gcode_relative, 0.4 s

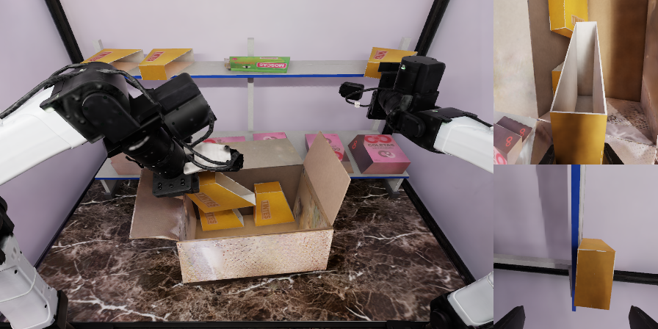R 471 -344 374, 98 -16 -10, 10 1 99, 84. L 187 107 306, 44 -20 -88, -90 -10 -42, 31. Camera -173 0 653, 76 1 -65, 0 -100 -1

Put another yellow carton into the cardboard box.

T1 G91 G1 X4.3 Y-8.7 Z0.5 A-0.5 B-1.4 C-0.7 S85.3
T2 G91 G1 X0.4 Y-0.4 Z-0.1 A0.0 B0.0 C0.0 S28.7
